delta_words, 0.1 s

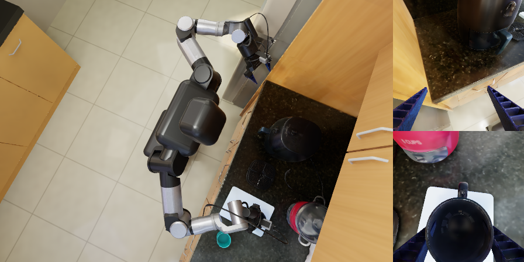R 329 1269 -239, 58 79 -20, -34 0 -94, 81. L 366 1152 526, 58 57 -58, -72 3 -69, 103. Camera 1353, 0 98 19, 100 0 0

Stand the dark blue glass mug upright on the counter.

R right 1 up 2 near 1 tipaway 0 close 9
